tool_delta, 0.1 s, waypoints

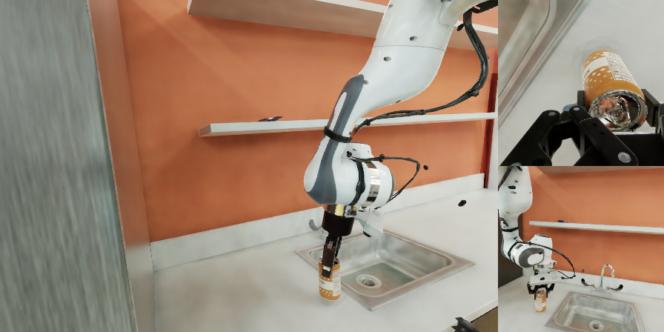R 194 378 615, -16 98 8, -48 -1 -88, 58. Camera 591, -1 13 99, 100 6 0

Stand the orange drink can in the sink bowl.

R502437449502501511460
